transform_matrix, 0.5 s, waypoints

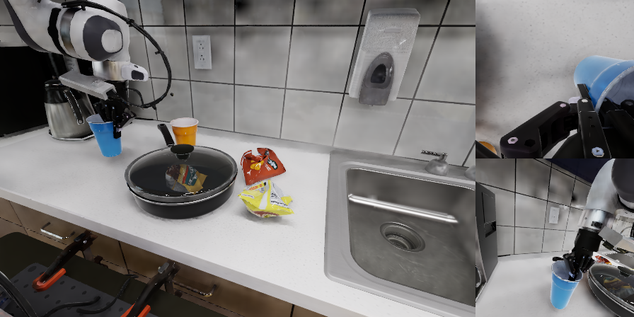R 495 246 108, -2 19 -98, 0 98 19, 3. Camera 3 -312 370, 84 29 -46, 34 -94 1
matrix: -1.000 0.005 -0.022 0.495 0.000 0.982 0.187 0.246 0.022 0.187 -0.982 0.108; gripper: 0.003

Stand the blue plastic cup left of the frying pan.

matrix: -1.000 0.014 0.000 0.354 0.014 0.989 0.149 0.250 0.002 0.149 -0.989 0.100; gripper: 0.000
